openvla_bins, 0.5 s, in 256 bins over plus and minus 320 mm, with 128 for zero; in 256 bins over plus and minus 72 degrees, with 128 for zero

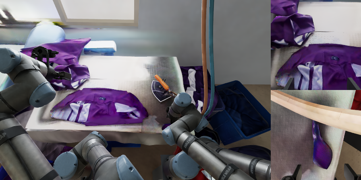R 230 217 953, -2 56 83, 19 82 -54, 72. L -379 -59 717, -1 9 100, 100 2 1, 87. Camera 992, 2 -56 -83

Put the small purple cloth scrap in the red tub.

128 138 142 128 128 128 199 128 128 128 128 128 128 254
